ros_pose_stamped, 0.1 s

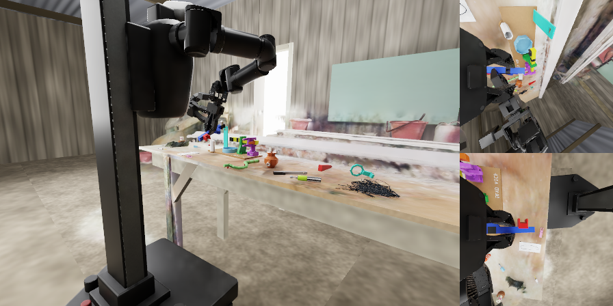R 351 70 137, -6 33 -94, 6 94 32, 18. L 416 112 215, 24 -90 -38, -43 -44 79, 45. Camera -577 -840 258, 76 62 -18, 63 -77 0
right_pose: {position: {x: 0.3514, y: 0.0702, z: 0.1373}, orientation: {x: -0.025, y: -0.985, z: -0.165, w: 0.035}}
right_gripper: {position: 0.0179}
left_pose: {position: {x: 0.4156, y: 0.1123, z: 0.2148}, orientation: {x: 0.821, y: -0.121, z: 0.220, w: 0.513}}
left_gripper: {position: 0.0452}

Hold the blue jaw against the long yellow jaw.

right_pose: {position: {x: 0.3561, y: 0.0658, z: 0.1456}, orientation: {x: 0.057, y: -0.986, z: -0.153, w: 0.018}}
right_gripper: {position: 0.0037}
left_pose: {position: {x: 0.4156, y: 0.1123, z: 0.2146}, orientation: {x: 0.820, y: -0.122, z: 0.220, w: 0.514}}
left_gripper: {position: 0.0459}
